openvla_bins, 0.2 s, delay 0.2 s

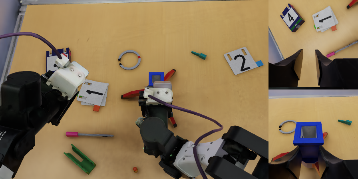R 61 -6 850, 4 -89 46, 100 0 -8, 31. L -185 18 752, 23 -40 89, 81 59 6, 28. Camera 854, -10 -43 -90

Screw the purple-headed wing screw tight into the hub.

127 127 126 130 126 129 145 128 128 128 128 128 128 86
